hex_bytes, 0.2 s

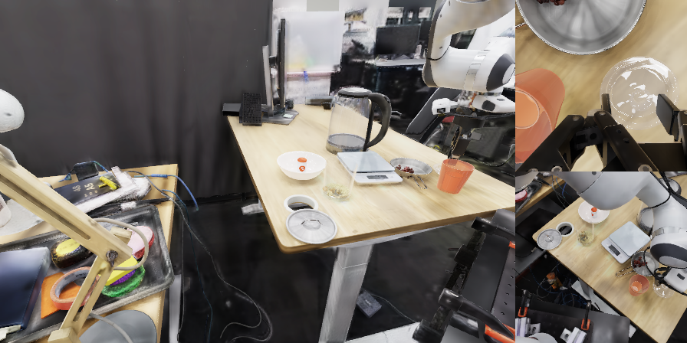R 624 356 722, -3 100 -2, 56 3 83, 50. Camera 411, 0 48 88, 100 1 0

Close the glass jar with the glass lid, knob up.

8037F484A8008008006EF
